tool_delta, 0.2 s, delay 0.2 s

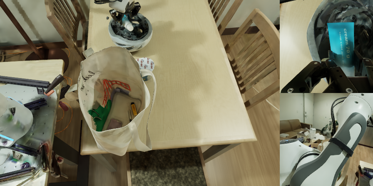R -76 666 742, -10 97 22, 92 0 39, 38. Camera 852, -1 88 47, 100 1 0

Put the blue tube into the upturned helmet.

R516532572497503500462
